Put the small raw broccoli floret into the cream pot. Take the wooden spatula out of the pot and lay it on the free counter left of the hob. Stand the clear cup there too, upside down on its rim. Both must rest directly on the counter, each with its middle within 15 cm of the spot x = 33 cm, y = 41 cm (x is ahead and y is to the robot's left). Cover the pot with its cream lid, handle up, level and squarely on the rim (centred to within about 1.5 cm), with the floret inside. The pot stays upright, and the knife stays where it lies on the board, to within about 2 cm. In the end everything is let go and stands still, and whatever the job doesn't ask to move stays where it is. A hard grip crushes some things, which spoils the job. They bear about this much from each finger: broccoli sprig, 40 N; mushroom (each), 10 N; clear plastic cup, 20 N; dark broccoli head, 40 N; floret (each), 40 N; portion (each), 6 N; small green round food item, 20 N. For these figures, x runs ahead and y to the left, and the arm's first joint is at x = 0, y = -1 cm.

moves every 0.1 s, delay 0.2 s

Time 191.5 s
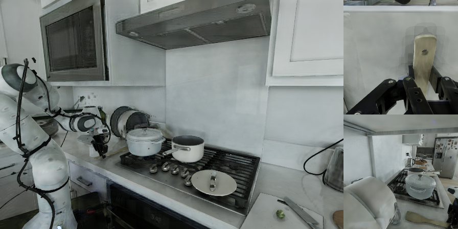C510 R385618509509599513416500555024e348499399

R503502503
R502502502
hold
hold
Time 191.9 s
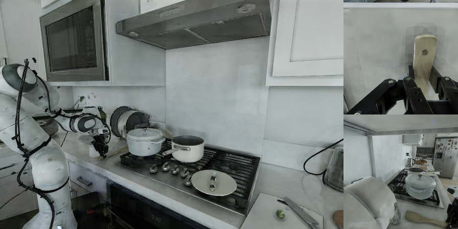C510 R386618509511598514416501555024e347499400

hold
hold
hold
R499499500500499501520
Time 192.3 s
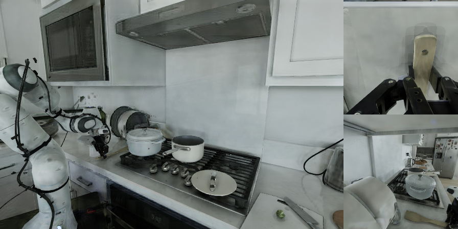C510 R386619510510598515417501555024e348499401

R499499500500499501520
R500499499500499500520
R500499499500500500513
hold
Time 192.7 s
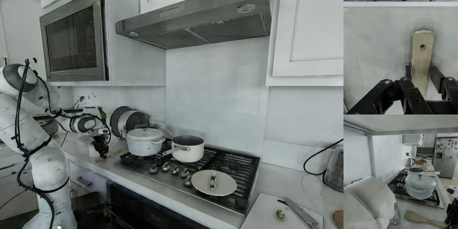C510 R386619510510598515416500555040e348499401

hold
hold
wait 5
R500477493500500500518
R502454487501501501518
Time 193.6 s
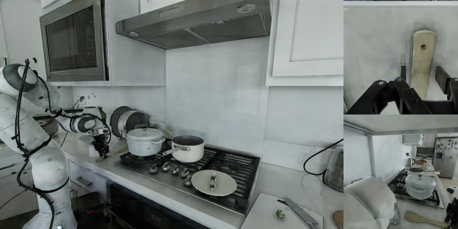C510 R386618510510598515416500555044e347499399

R513447478503503502515
R523448473505505503506
R531461469506506503500
R536476465505506503500
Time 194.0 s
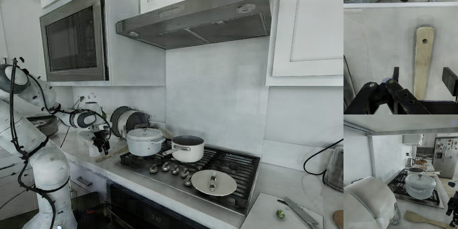C510 R389607507507598517418496557062e344501391

R537485465505506504500
R536489465505506504500
R536490466504506504500
R536489467504506504500
